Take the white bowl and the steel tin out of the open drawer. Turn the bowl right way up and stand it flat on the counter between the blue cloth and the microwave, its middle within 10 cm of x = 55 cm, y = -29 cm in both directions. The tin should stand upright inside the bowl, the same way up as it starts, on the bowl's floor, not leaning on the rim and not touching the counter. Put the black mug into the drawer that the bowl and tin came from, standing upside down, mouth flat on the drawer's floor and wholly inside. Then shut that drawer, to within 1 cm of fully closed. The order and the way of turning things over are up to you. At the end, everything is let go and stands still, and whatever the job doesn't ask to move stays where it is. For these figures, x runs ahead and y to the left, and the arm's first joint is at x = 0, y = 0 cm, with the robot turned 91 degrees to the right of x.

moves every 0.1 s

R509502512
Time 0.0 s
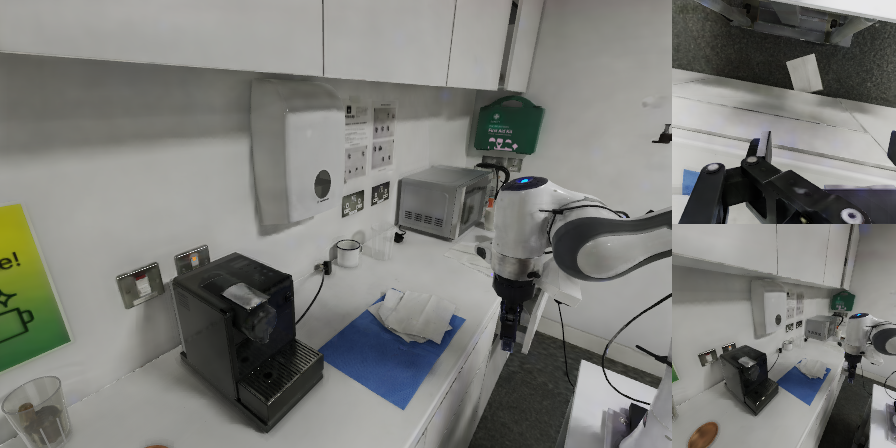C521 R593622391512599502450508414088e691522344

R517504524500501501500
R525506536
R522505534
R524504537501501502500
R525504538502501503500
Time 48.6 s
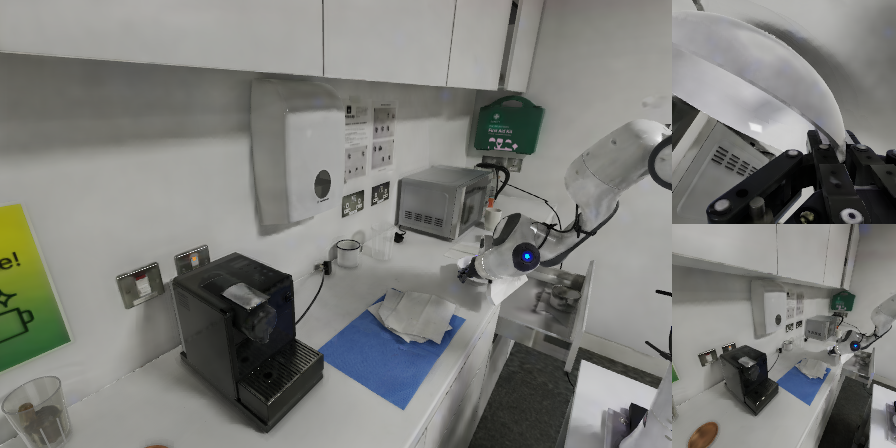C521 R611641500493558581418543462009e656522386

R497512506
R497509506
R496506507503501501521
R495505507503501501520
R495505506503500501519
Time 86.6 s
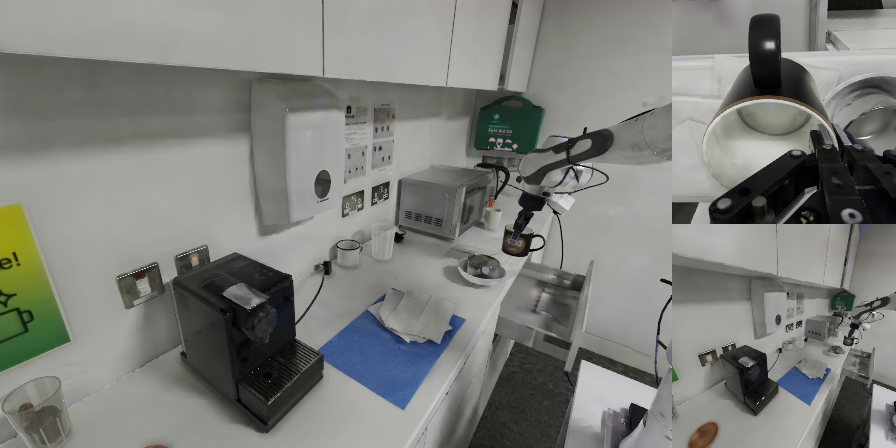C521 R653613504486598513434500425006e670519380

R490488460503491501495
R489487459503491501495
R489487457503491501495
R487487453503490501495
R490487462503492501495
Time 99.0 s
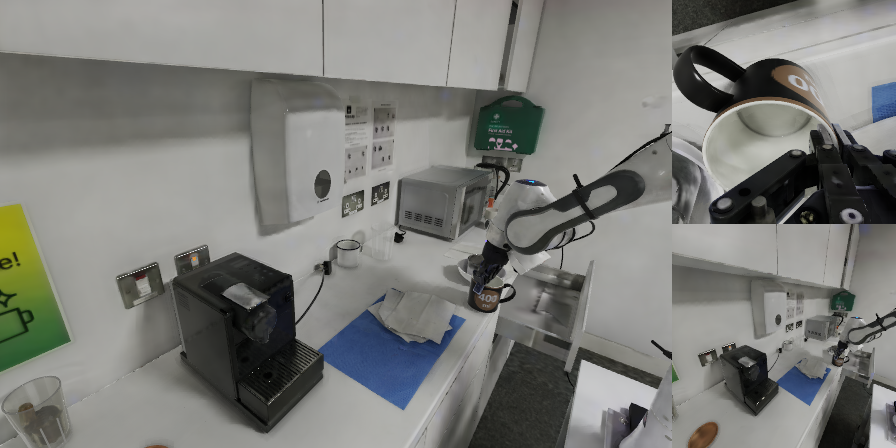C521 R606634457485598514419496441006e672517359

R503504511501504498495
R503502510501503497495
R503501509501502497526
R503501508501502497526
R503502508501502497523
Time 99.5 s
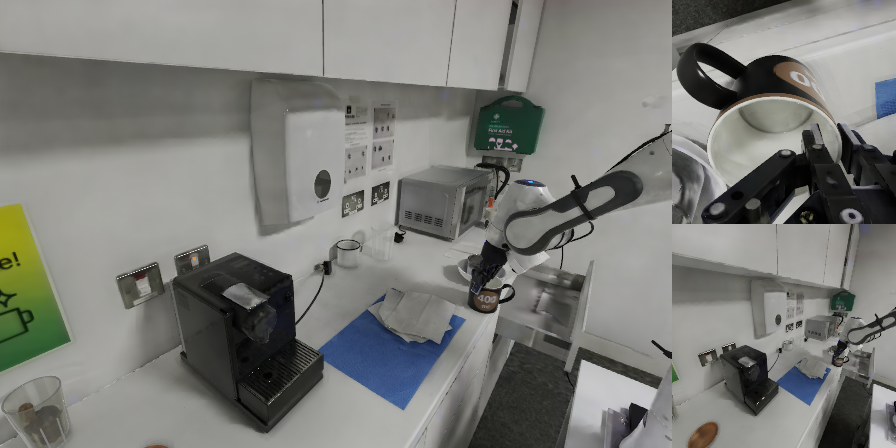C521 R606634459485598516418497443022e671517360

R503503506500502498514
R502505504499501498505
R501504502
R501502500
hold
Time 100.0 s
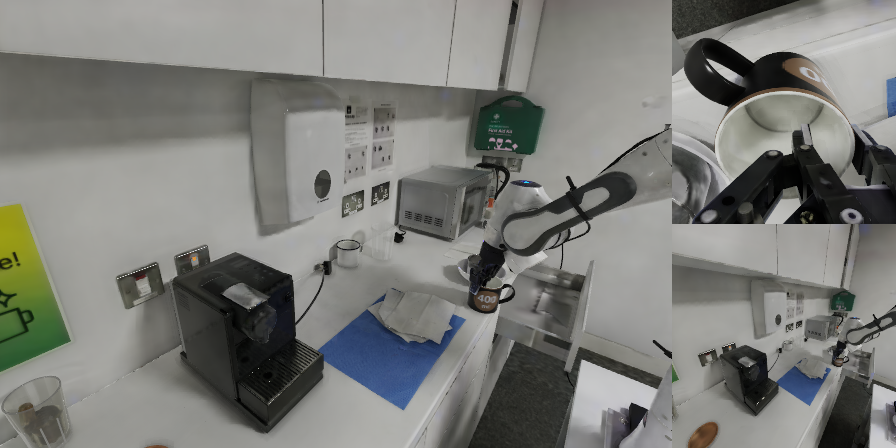C521 R607635460487598516417498444031e669517361

R500499498
R501499498
R501499498
R501499498
R501499498
R501499498
R501499498
R501499498
R501499498
R501499498
R501498498
R500498499
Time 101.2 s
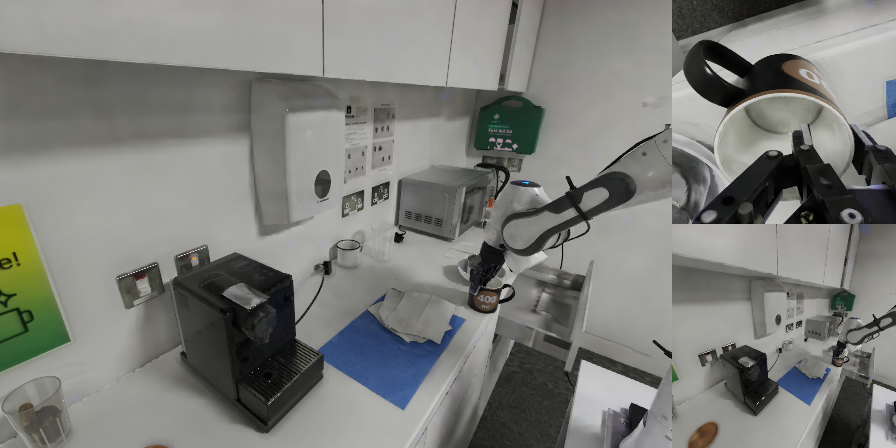C521 R607635460488598515417498444031e669517361

hold
hold
hold
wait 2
R501484499501498499500
R502466498501497497500
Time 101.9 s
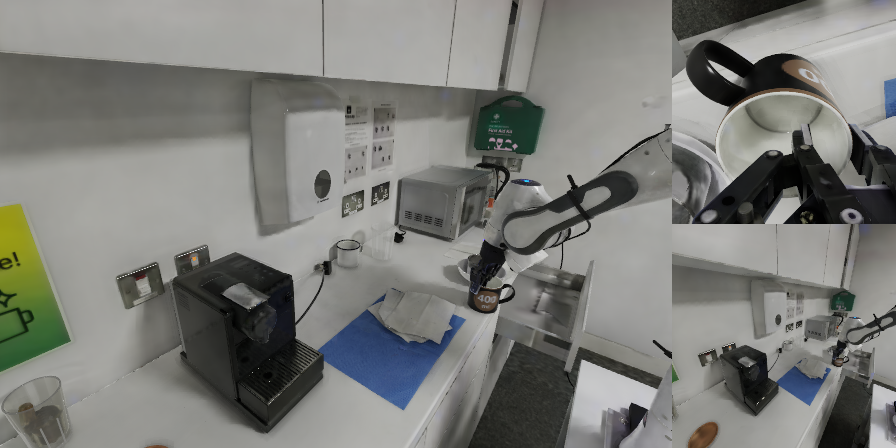C521 R607633460488598515418499443031e670517360

R505462497502491491500
R508464495503487487500
R510475494504484483500
R511485494504482481500
R511491495504481480500
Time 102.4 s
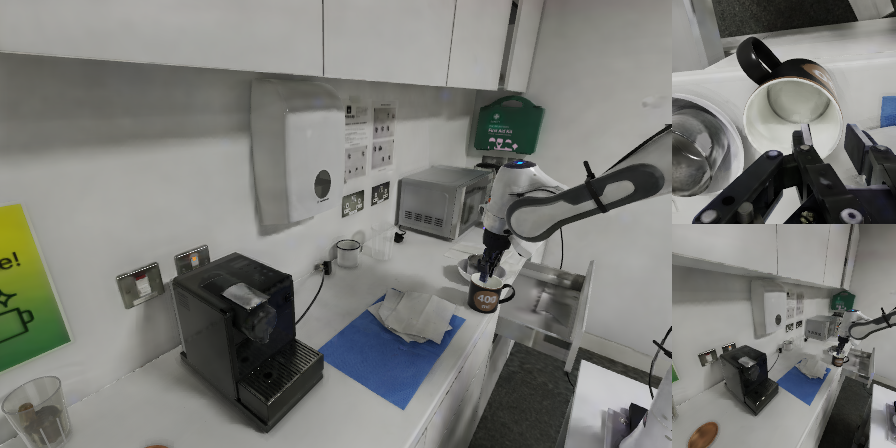C521 R610622457504598518429516431031e673517354

R511494497503480480500
R511495497503479480500
R510495498503479480500
R510495497503479480500
R510494496503479479500
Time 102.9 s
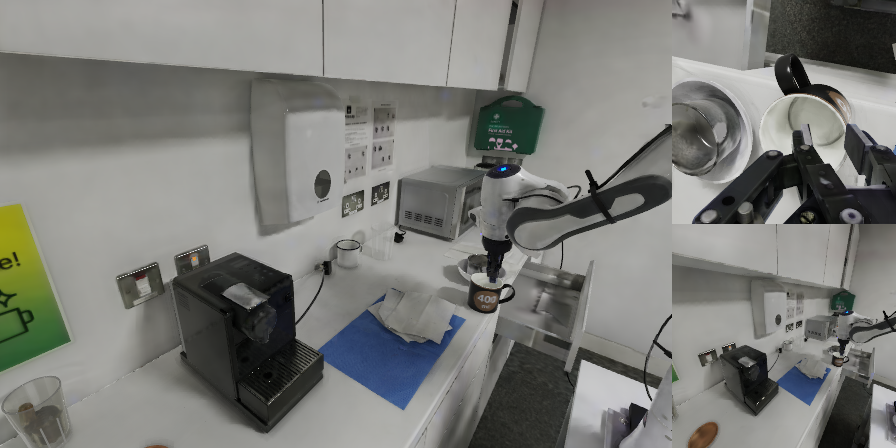C521 R615620455524593526454535418031e672518352

R509495496503479479500
R509496495503479479500
R509498494504480479500
R509500493504480479500
R510502491505481479500
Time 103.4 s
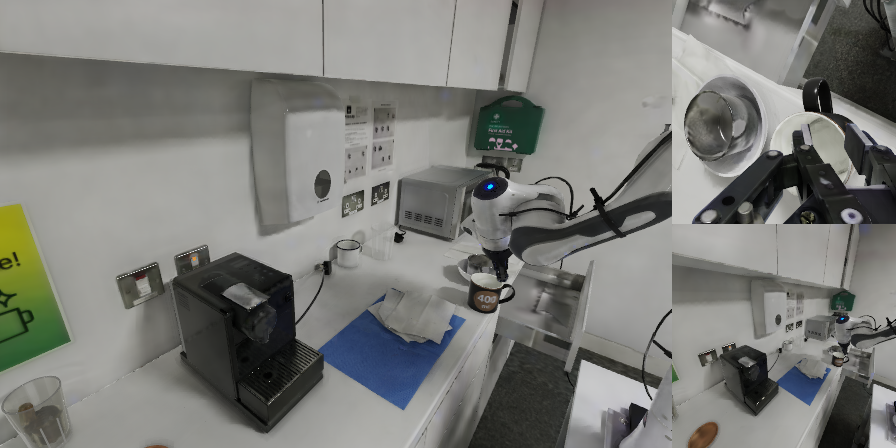C521 R620618454542582539485549414031e671518350

R510504489505481478500
R511505488505481478494
R511507488506482478494
R511508487506482478500
R510509487507483478500
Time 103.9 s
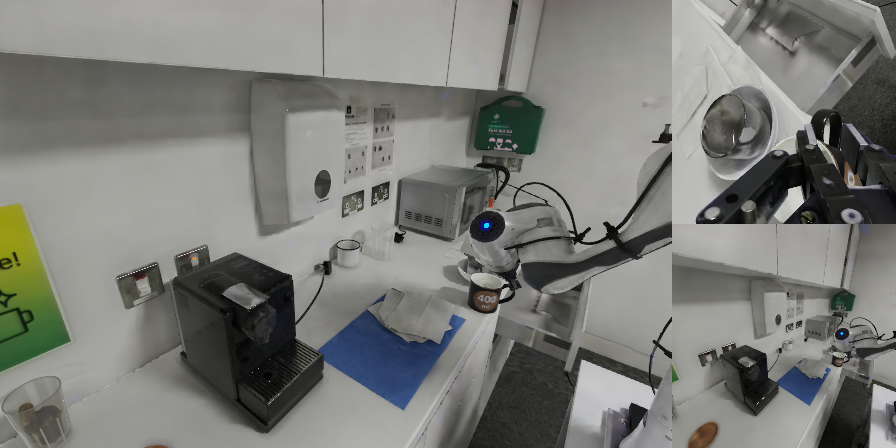C521 R625618452555563555517556419025e669518348

R510511486509484478500
R510513486510485478500
R509516486510486478500
R508519486510487478500
R506522488510488478500
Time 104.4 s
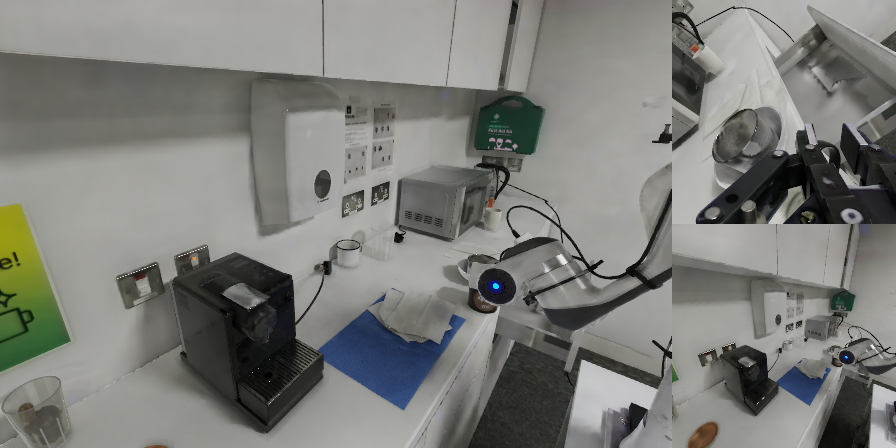C521 R630618448560535572547558433025e666519347

R505524489510488478500
R503526491509488478500
R503528493509489478500
R502530494509490478500
R501533495508490478500
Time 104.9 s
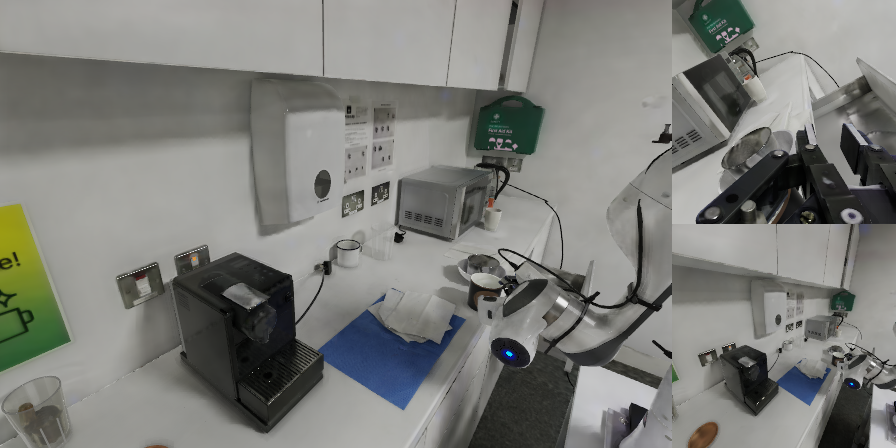C521 R633619447556503583571551451025e655519360

R500536497508491478500
R499538498507492477500
R498540499507493477500
R497541501507494477500
R497541503508495476500
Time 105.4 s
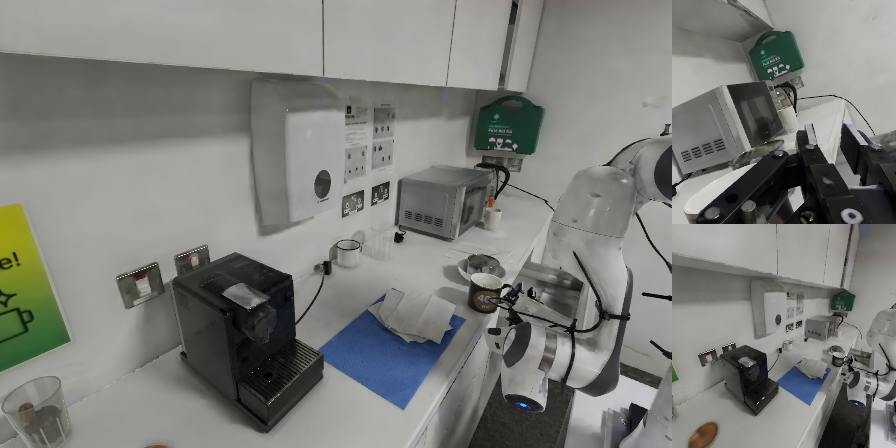C521 R634623448543473586588535467025e637529387

R498541504509496476500
R498540504509496477500
R499538504508497479500
R499534503506497482500
R500530502506498484500
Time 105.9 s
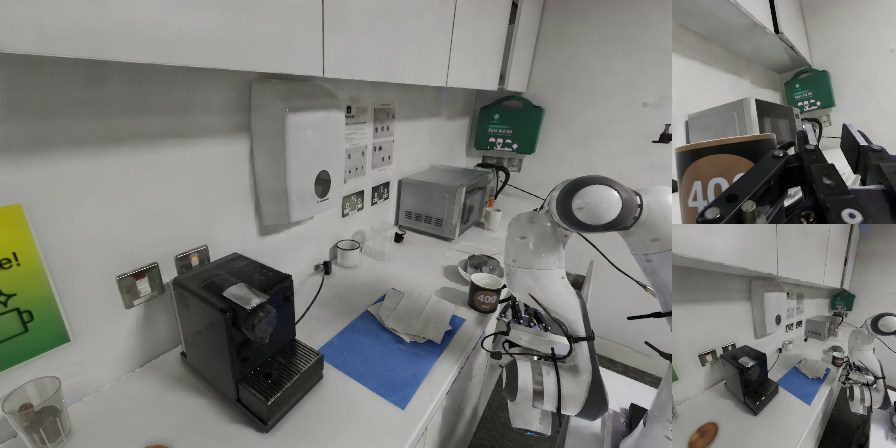C521 R633630450528452583596515476025e621550404

R500526502505498485500
R501524502505498485500
R501523502504499487500
R502521501502500491500
R503518500500501494500
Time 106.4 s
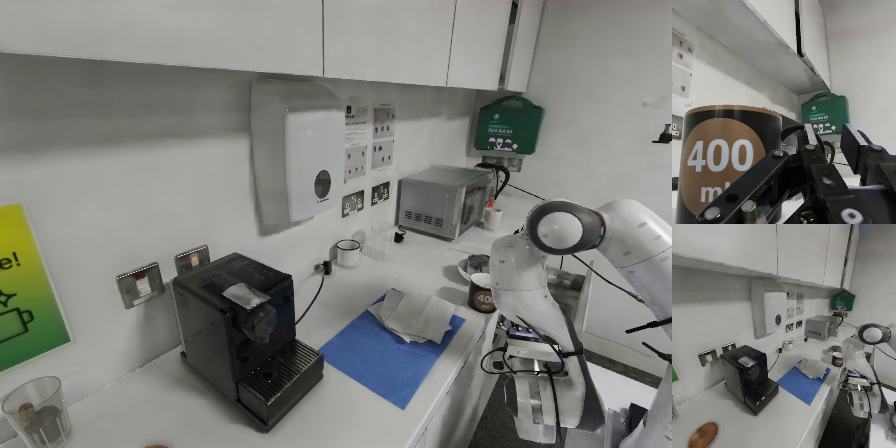C521 R632634451518442579598503480025e614561408

R503515500499501497500
R504513500498501498500
R504512500498501498500
R505512499498501498500
R505512499498501498500
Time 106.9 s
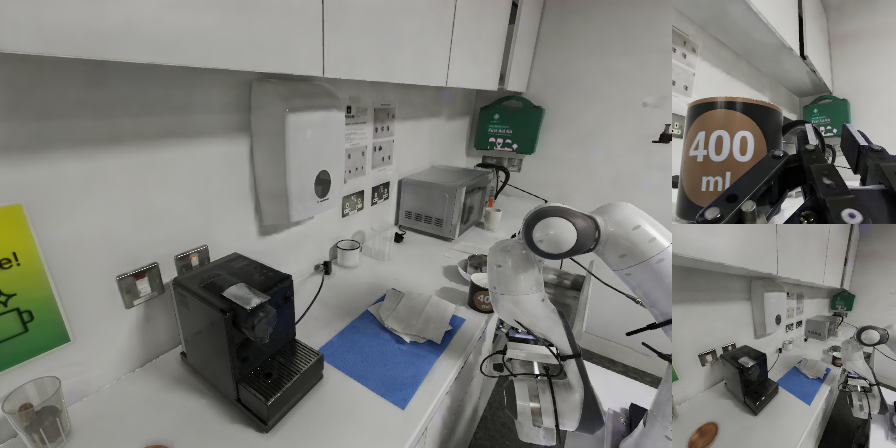C521 R632635451516441579598501480025e613564408

R504510500
R503507500
R503504501
R502501501
R502499500
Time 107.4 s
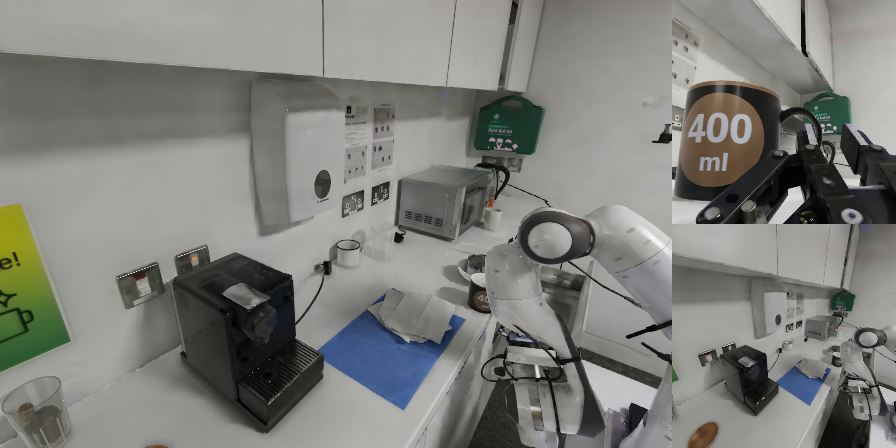C521 R633638451516442580598499480025e612566409

R502498500
R501498500
R501497499
R501497499
R501497499
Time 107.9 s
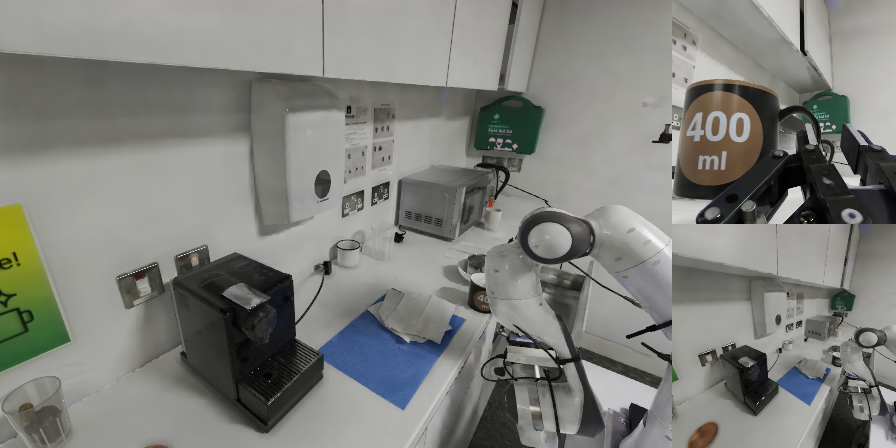C521 R633638451516442580598500480025e612566409

R501497500
R500497500
R500498500
hold
hold
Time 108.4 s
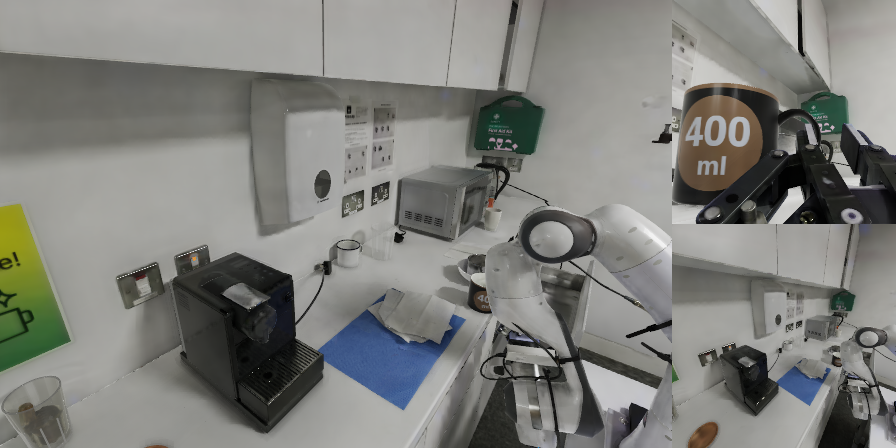C521 R633638451517442580598500479025e612565408

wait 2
R500499507
R500499513
R499498516
R498496519
R497495519
R498493519
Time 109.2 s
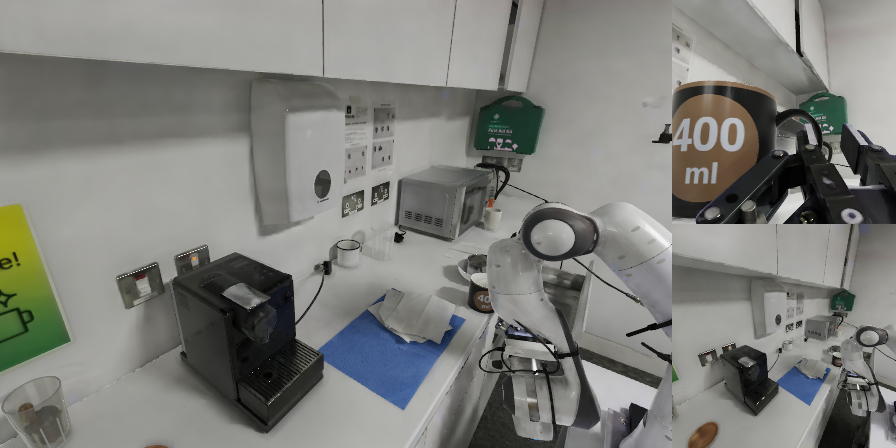C521 R634636455518441579598502479025e613564408

R498492519
R499494514
R499496510
R498499506498499498500
R498501505498499498500
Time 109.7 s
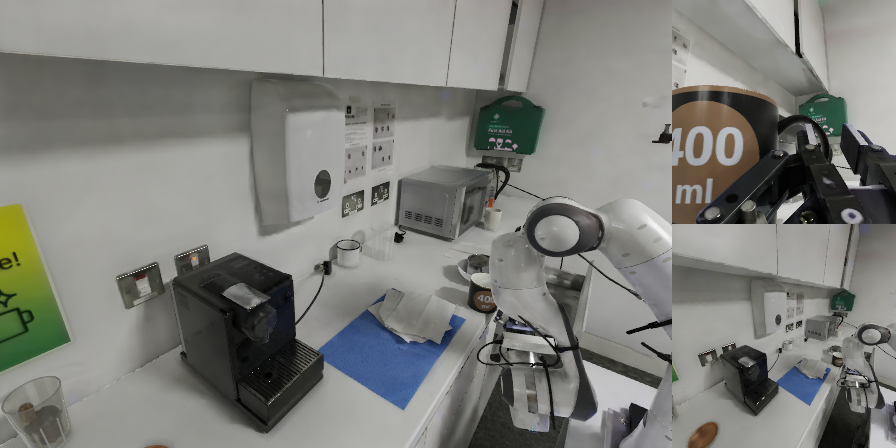C521 R634634458519441579598502478025e615561408

R498501505498499498500
R497501505498499498500
R499501504
R501500503
R502500502
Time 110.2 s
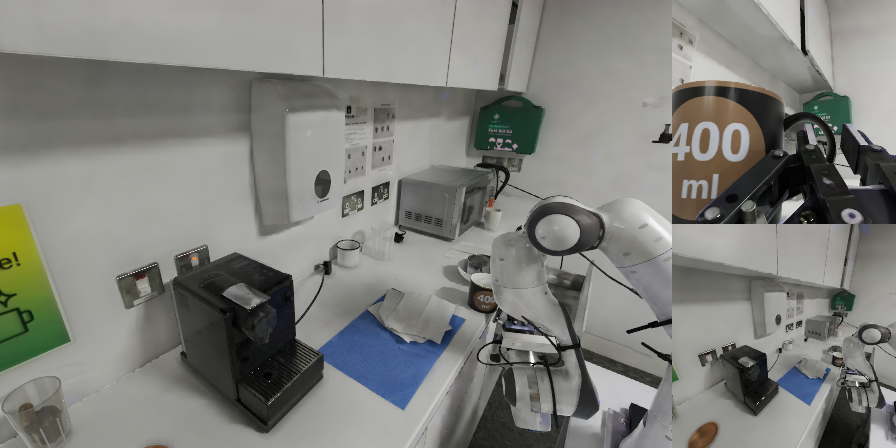C521 R634634459517442580598500480025e615560408

R502500501
hold
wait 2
R498501499
hold
hold
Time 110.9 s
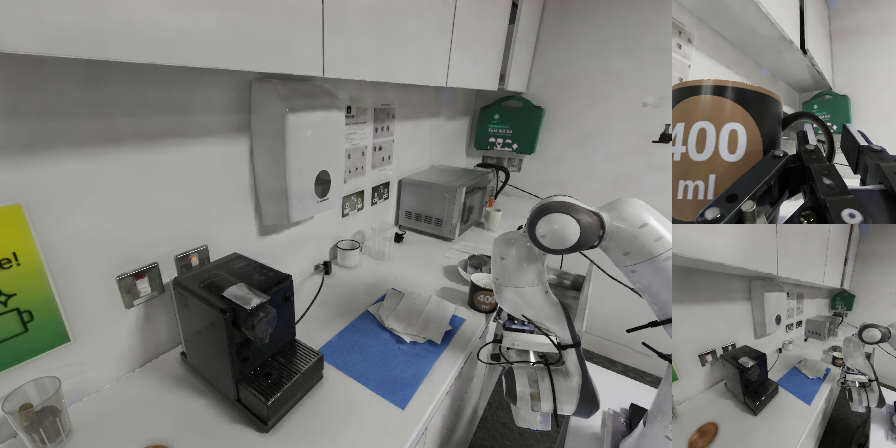C521 R634634460517442580598500479025e616560408

hold
hold
hold
R500500500500500500475
R500500500500500500475
R500500500500500500479
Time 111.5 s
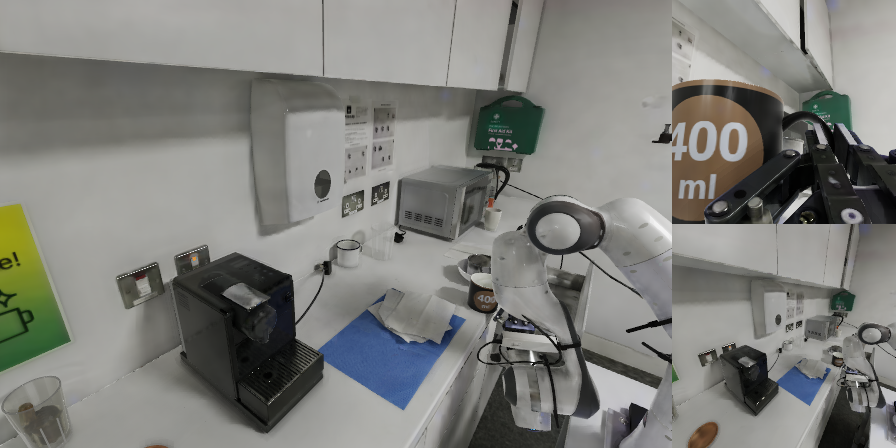C521 R634634460517443580598500479012e616560408

R500500500500500500488
R500500500500500500490
R500500500500500500490
R500500500500500500490
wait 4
R502489499
R503478499
R511467499497502506490
R519457499496503511490
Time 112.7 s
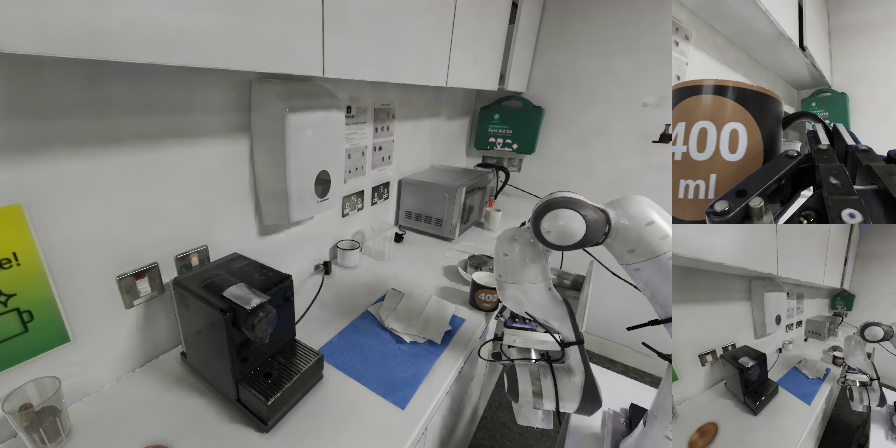C521 R635632460519445581598501478010e618555406

R528450499494505517490
R535445499493507520490
R542447501492508522490
R545449503492508523490
R548456509492508523490
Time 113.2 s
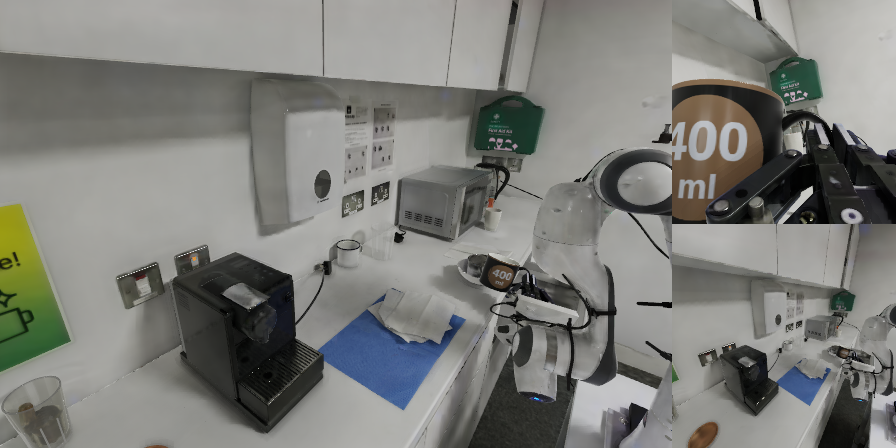C521 R646621462537462585593521469010e636532393

R549462513492508523490
R538470511495506517490
R536476517496505516490
R536483522496504515490
R534488524496504514490
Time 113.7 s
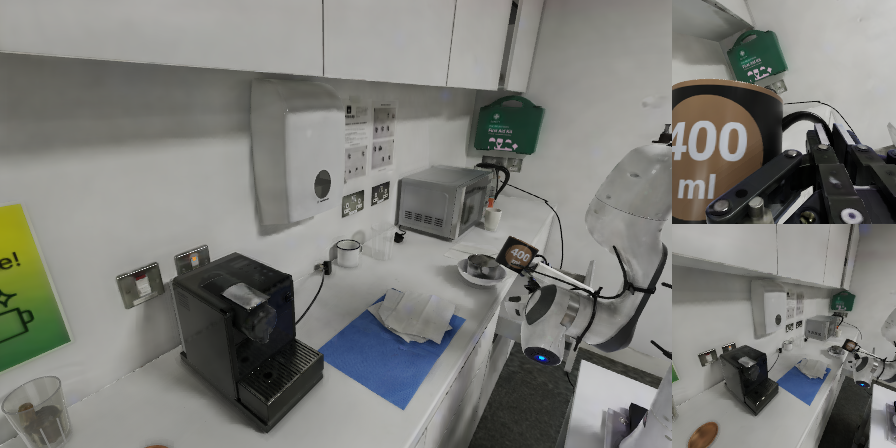C521 R659616468550481585583537459010e656519374

R536491528496505514490
R536493530496505515490
R536495532496505515490
R536495536496506515490
R535496539496506515490
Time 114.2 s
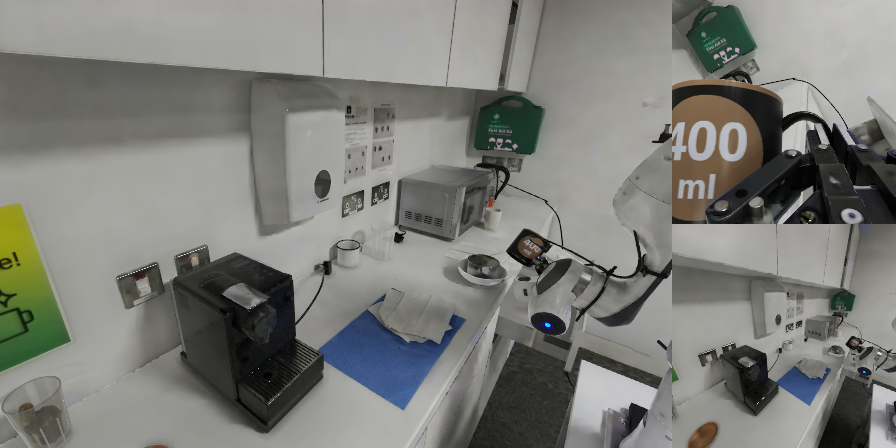C521 R673617478557497582573547451010e665517368

R534497541496506514490
R533498543496506514490
R534500544496505514490
R533501544496505514490
R534502545496505513490
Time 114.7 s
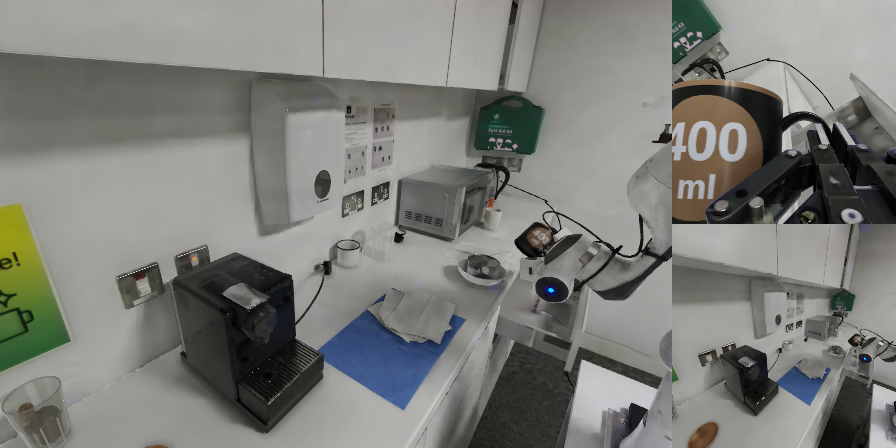C521 R685619490560514578561555443010e669517368

R535504546496506513490
R535506547495506513490
R525506538511509527490
R515504529528514541490
R506503520540517550490
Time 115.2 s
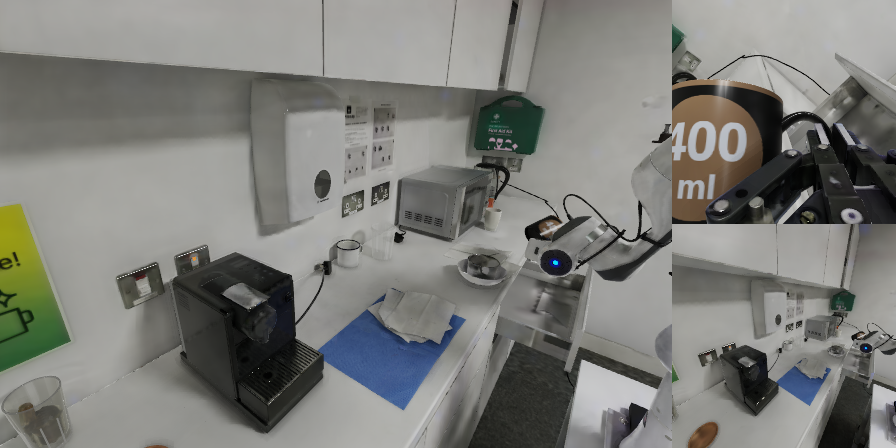C521 R695620500562526574535575444010e671518372

R501503514534514541490
R501501512537516544490
R501500512541518549490
R501499512545519553490
R501499511535515541490
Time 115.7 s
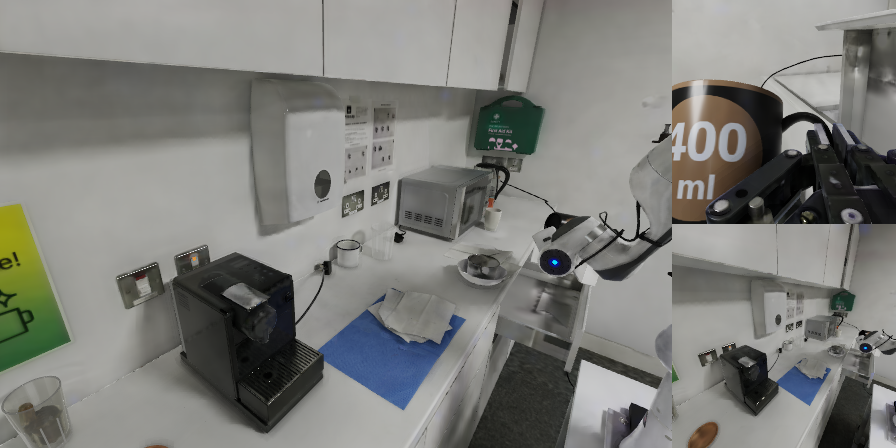C521 R695621500562527574475596486010e671518374

R500499511537516543490
R500499511541517548490
R500499511544519553490
R500499510535515541490
R500499510536516543490
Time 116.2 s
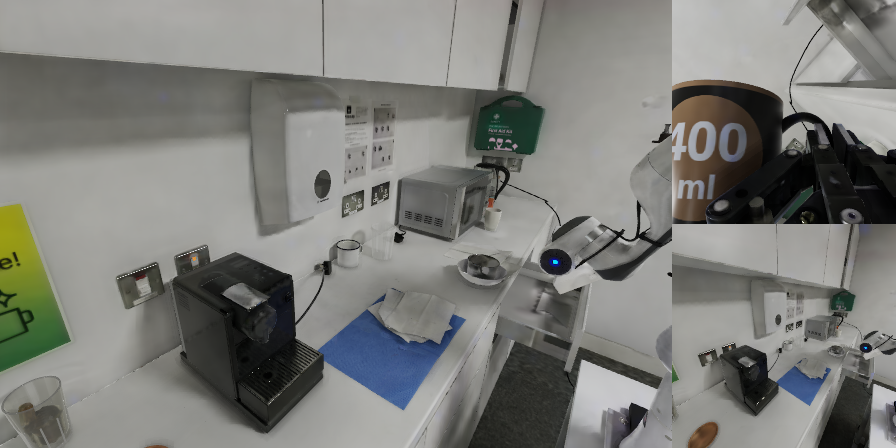C521 R695621501561527574430562535010e671518374

R500499510540518547490
R500499510546520554490
R505506523531514542490
R510513535515507528490
R514517547503501516490
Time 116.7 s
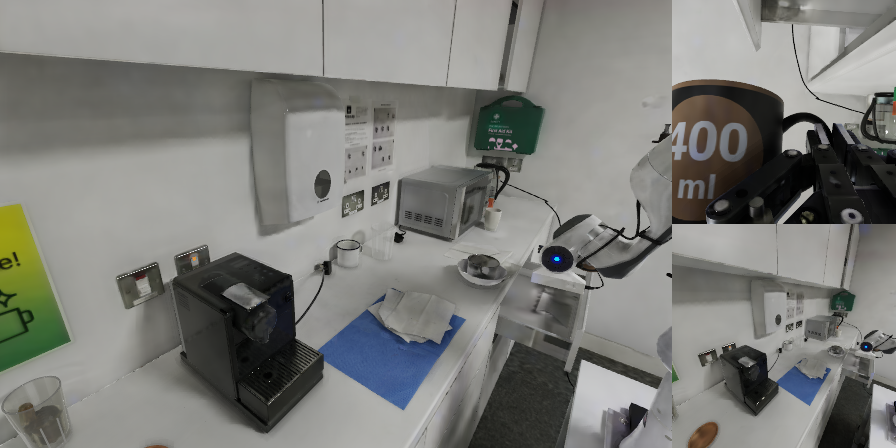C521 R695623503559531575421504561010e671518376

R518521554497497509490
R520524557494496506490
R521527558492495505490
R520528558492495505490
R520528559492494505490
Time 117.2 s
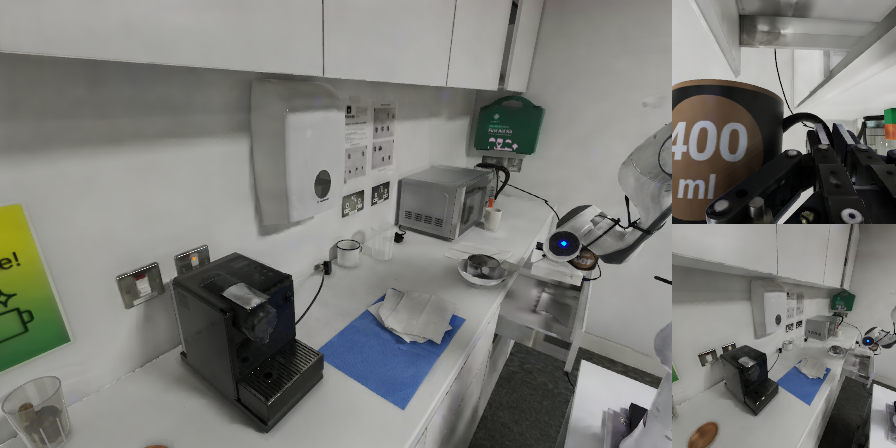C521 R701629518550544575417500556010e671522390

R519528559492494504490
R521530558492494504490
R521532558492495504490
R521533556493495503490
R523535552494495502490
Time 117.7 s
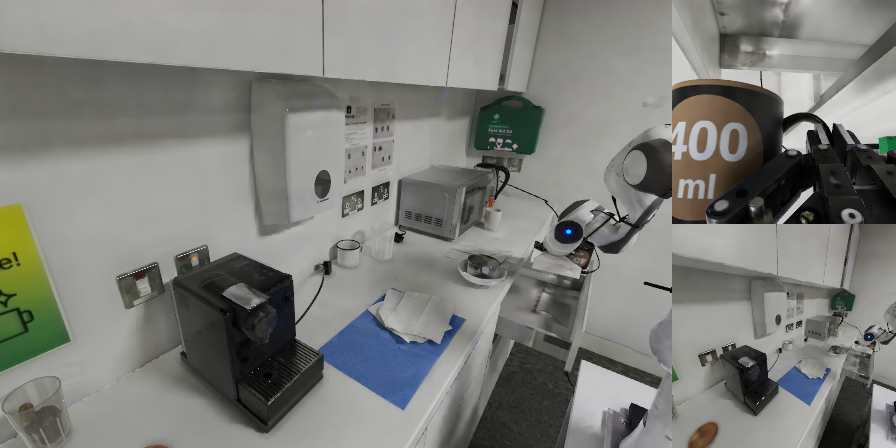C521 R708638532542554572414499551010e672530406

R522535547495495501490e515538551
R520533542496496501490e517536544
R513525533498497500490
R511522528499497500490
R508519525499497499490
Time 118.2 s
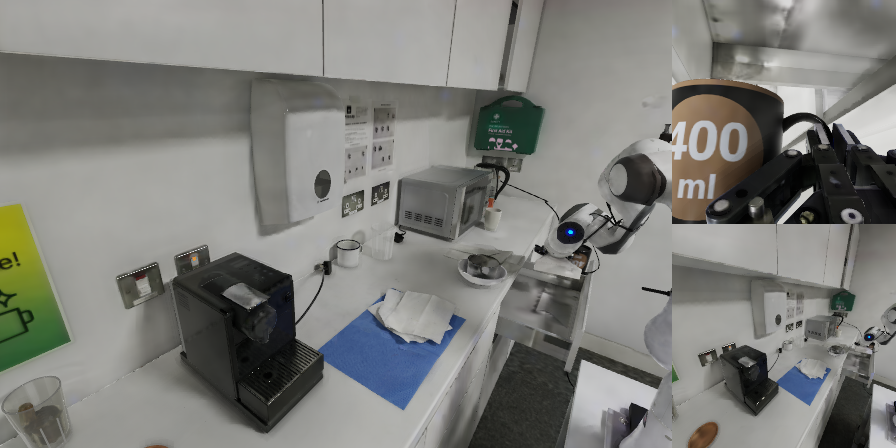C521 R714646541539558571413499549010e677538417

R507517523
R508516521
R507515519e512517516
R506515518e513516514
R507514517
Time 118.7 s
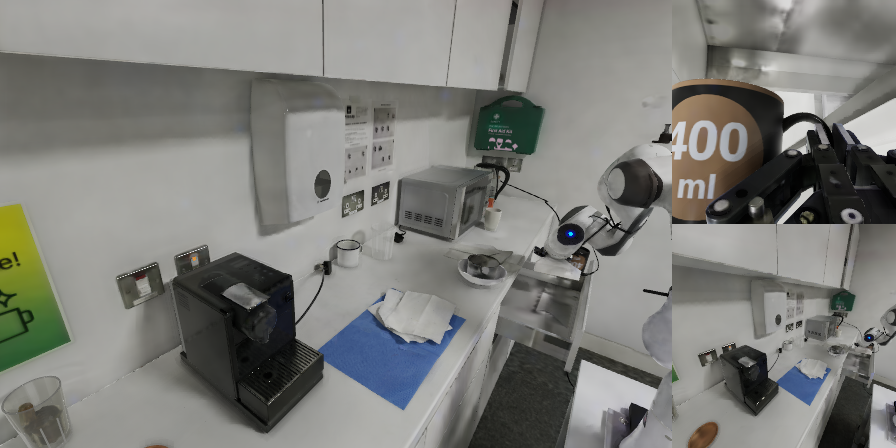C521 R716650544538559571412499548010e679541420

R508514517
R507513516500499499490
R505511515
R502509514
R501508512
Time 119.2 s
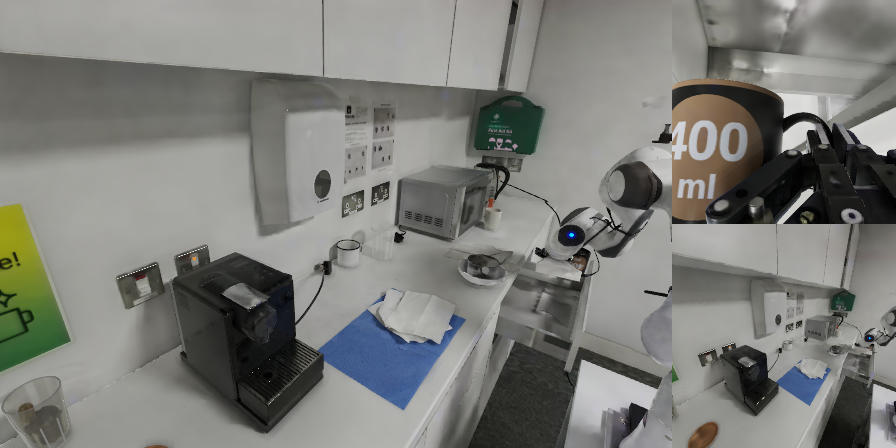C521 R718651545538560571412499548010e681543421

R500508511
R500508511
R501507509
R501506507
R501503504
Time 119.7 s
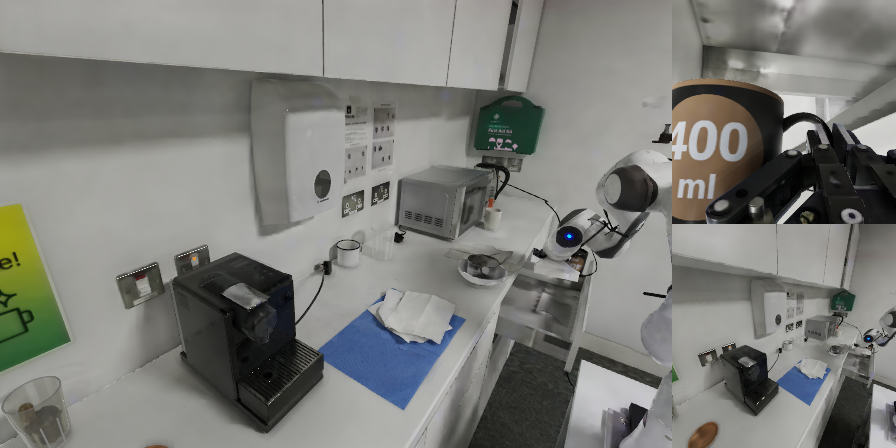C521 R718654548538559571412499547010e682545423

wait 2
R500497499
R499498498
R499498498
R499499497
R499499497
R500499497
R500499497
R500499497
R500512497
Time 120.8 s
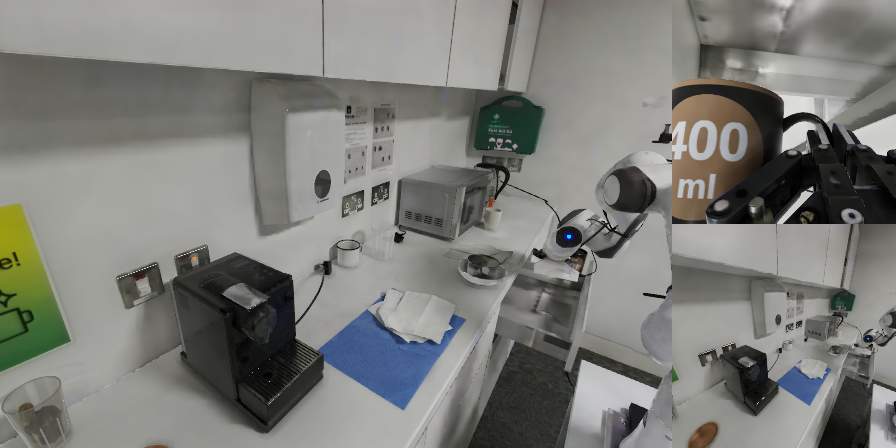C521 R718654549537559571411500547010e682546424

R500526497
R500538498
R502547500
R503552502e520526516
R503552505502502500491e523529516
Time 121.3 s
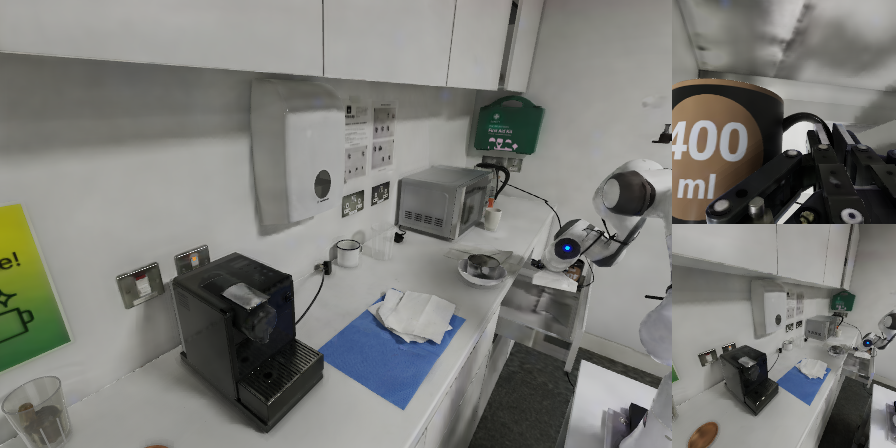C521 R717666547536561571411500545010e685550427

R504551506502502500491
R506548506
R505535508503502499491
R503531510503502500491e518525510
R501528510503502500491e519524508
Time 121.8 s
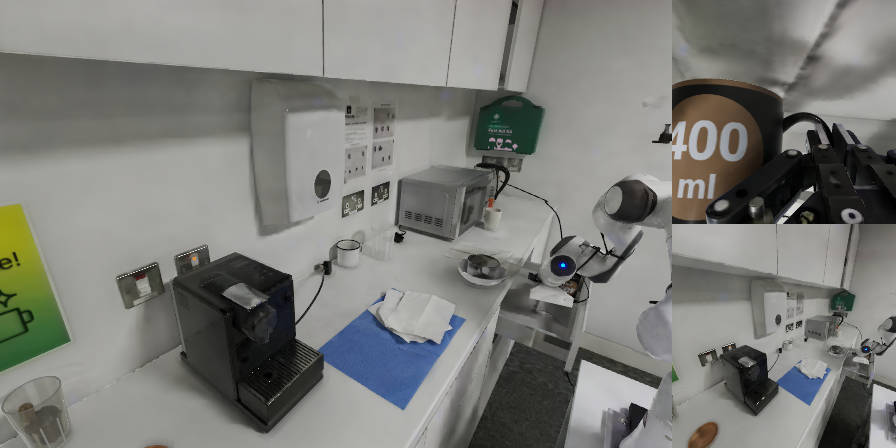C521 R717680546536561571411500546010e691558430

R503526509
R506526507
R505524507
R503521507e513520506
R502519507e513518505
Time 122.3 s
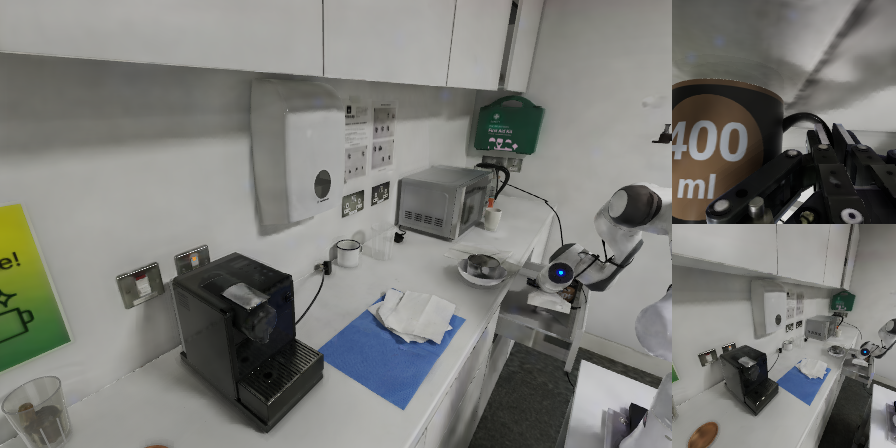C521 R717686547536560571411499546010e695562431

R502516507
R504516505
R504516505
R503516505
R502514505e508514504
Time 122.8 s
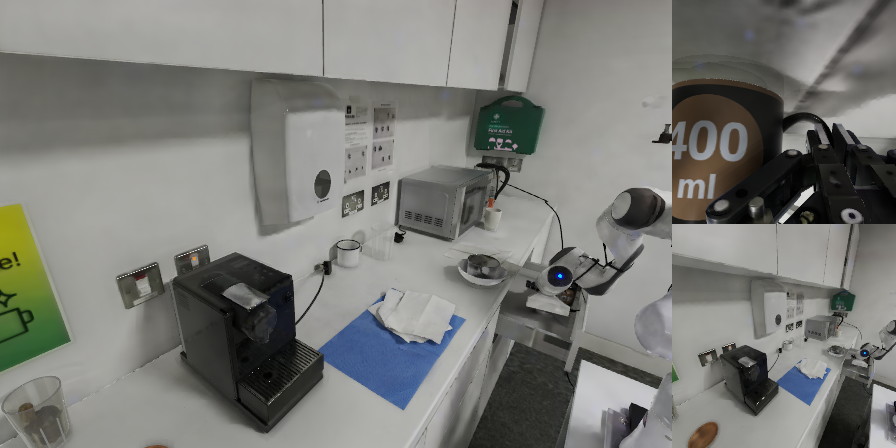C521 R718689547536560571411499546010e698565432

R502512505e508513503
R503510505501501498515
R504509504501501498515
R503508504501501498515
R501510502500501499506
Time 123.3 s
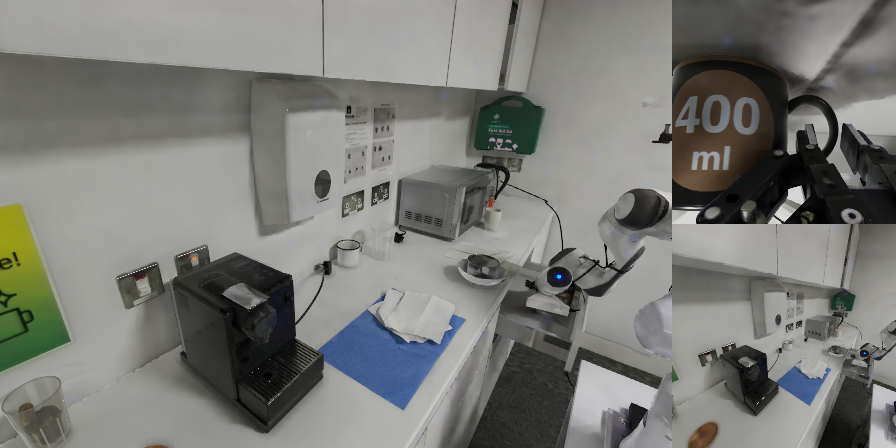C521 R718689548537559572411500546025e700566432

R500512500
R500513499
R500510499
R500505500
hold
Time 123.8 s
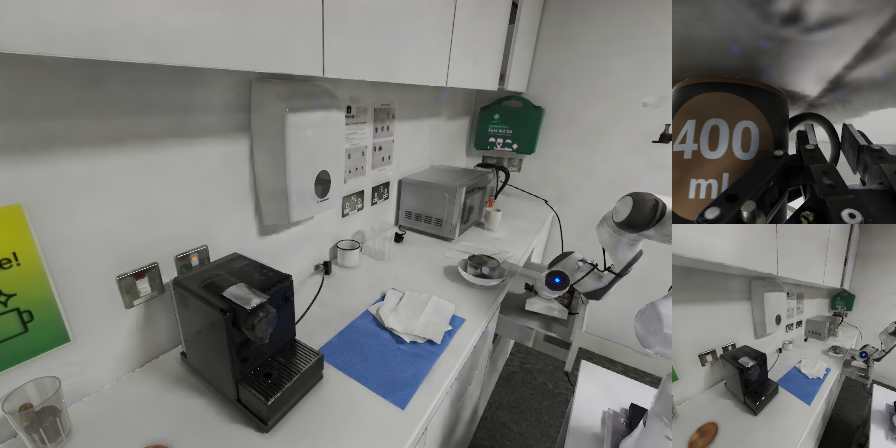C521 R718693548538559571412500547025e700568433

R499498501
R499497500
R499498499
R500499499
R500499498
R500499499
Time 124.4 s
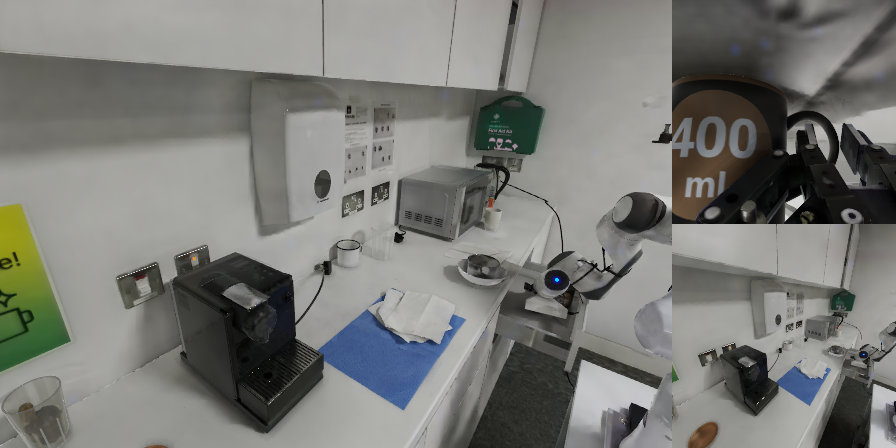C521 R718693548538559571412500547025e700568433

R500499499
R499499499
R499499499
R499498499
R500498499
hold
R500499499
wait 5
R495493489
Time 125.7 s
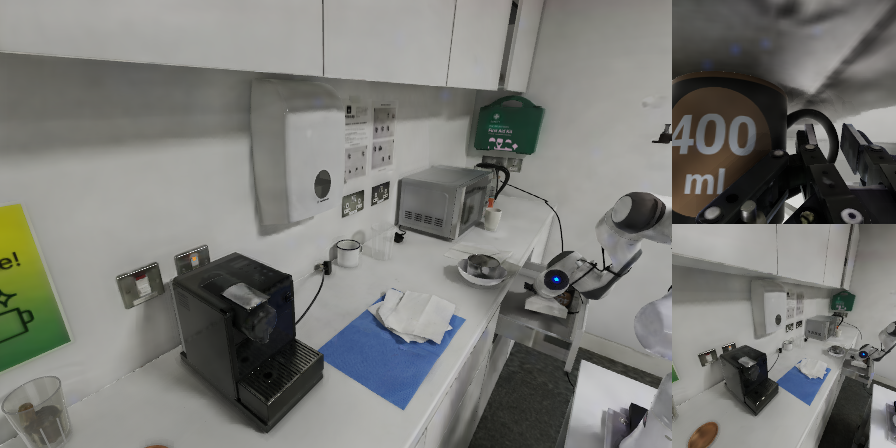C521 R718692548538559571412501547025e700567432

R490485481
R487472471499500501500
R485460465498500500500
R488445460493500499475
R491435456489499498475e483435460
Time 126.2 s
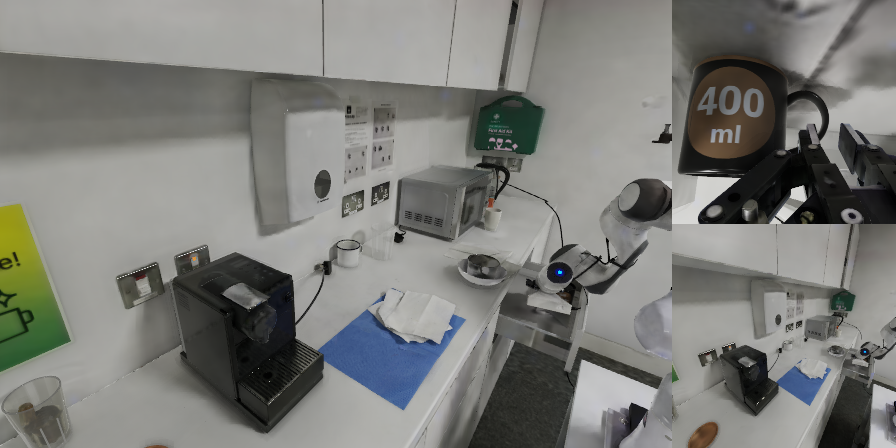C521 R714683541538562568411502546017e697557427

R500433459483497496479e480439459
R508438464480496495488
R510456472484496496500
R511469478484496496500
R508484482487496496500
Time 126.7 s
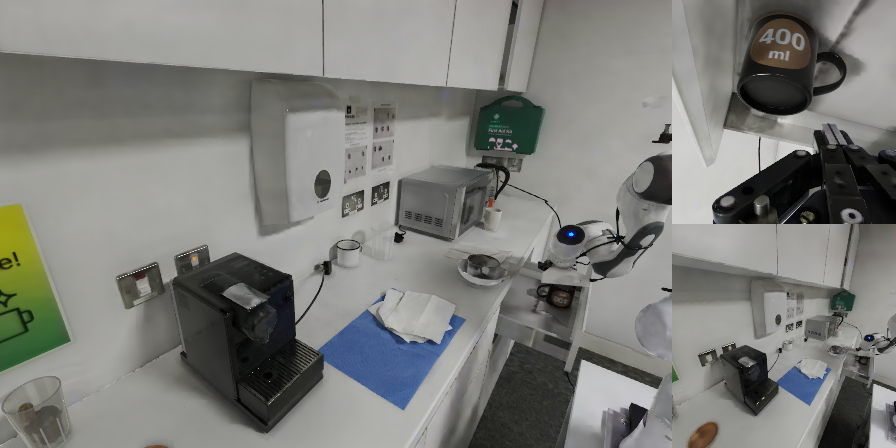C521 R717661532538573556411514542001e691540416

R509487483484496496500
R508490485486496497500
R513487483484494498500
R513490482486494498500
R519487478484493498500
